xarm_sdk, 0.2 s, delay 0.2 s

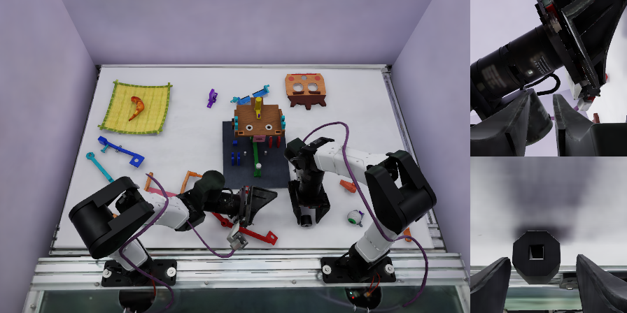R 143 -175 25, -26 -2 -96, 5 -100 0, 50. L 167 -58 130, -10 -97 -21, 17 19 -97, 19. Camera -164 54 954, 49 -2 -87, -2 -100 1
right.set_servo_cartesian([143.3, -175.2, 24.5, 179.8, 15.3, 2.5])
right.set_gripper_position(518)
left.set_servo_cartesian([167.2, -57.8, 129.5, -102.0, 8.1, 172.2])
left.set_gripper_position(203)

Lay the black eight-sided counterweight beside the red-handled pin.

right.set_servo_cartesian([148.2, -171.2, 17.2, 179.6, 14.8, 1.0])
right.set_gripper_position(525)
left.set_servo_cartesian([167.0, -57.8, 129.6, -102.1, 8.1, 172.1])
left.set_gripper_position(193)
